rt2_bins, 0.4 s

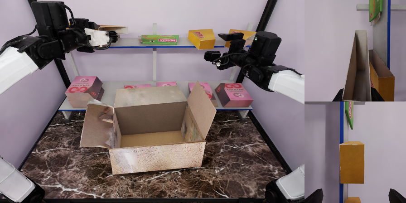R 478 -271 395, 91 41 0, 0 0 100, 86. L 441 205 470, 94 -31 -11, -11 2 -99, 31. Camera -173 0 653, 76 1 -65, 0 -100 -1

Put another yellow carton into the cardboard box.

0 128 128 128 128 128 128 13 93 111 126 126 150 130 175
